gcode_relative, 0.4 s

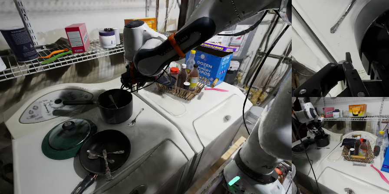R 551 186 150, 23 -13 -97, 45 89 -1, 25. Camera 13 526 557, 64 -50 -58, -60 -80 3

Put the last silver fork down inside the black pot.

G91 G1 X-18.3 Y-31.6 Z-22.9 A4.7 B7.9 C-11.8 S25.6
